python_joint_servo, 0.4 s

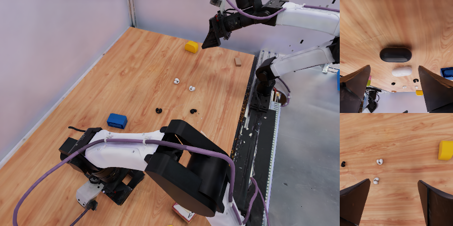R joints -16 46 37 -23 -18 3, 271 -333 176, 86 6 -51, -5 -98 -21, 92. L joints -2 113 82 -60 9 -76, 345 233 53, -5 -16 -99, 97 -26 0, 89. Camera 128 441 700, 22 -57 -79, -93 -37 0
right.servo_j([-0.287, 0.805, 0.648, -0.406, -0.319, 0.052])
right.gripper.move(0.092)
left.servo_j([-0.030, 1.978, 1.429, -1.055, 0.160, -1.331])
left.gripper.move(0.089)

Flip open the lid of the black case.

left.servo_j([-0.048, 2.014, 1.379, -0.969, 0.160, -1.348])
